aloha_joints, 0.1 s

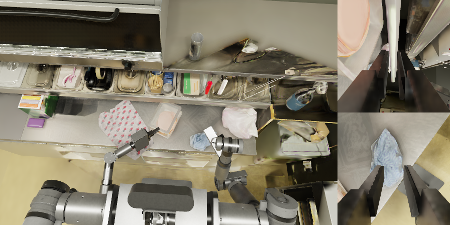R joints 125 -101 -100 -121 -20 140 55, 360 -240 168, 30 -11 -95, -82 -54 -20, 20. L joints -65 -113 104 -119 -51 53 -19, 419 68 112, 62 -78 -9, 13 -1 99, 8. Camera 37 -19 1315, 38 2 -92, 7 -100 0
[-1.142, -1.978, 1.820, -2.077, -0.888, 0.921, -0.328, 0.10, 2.178, -1.754, -1.747, -2.110, -0.349, 2.436, 0.954, 0.24]

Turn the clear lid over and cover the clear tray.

[-1.125, -1.947, 1.856, -2.084, -0.881, 0.875, -0.348, 0.00, 2.171, -1.760, -1.739, -2.114, -0.350, 2.431, 0.953, 0.24]
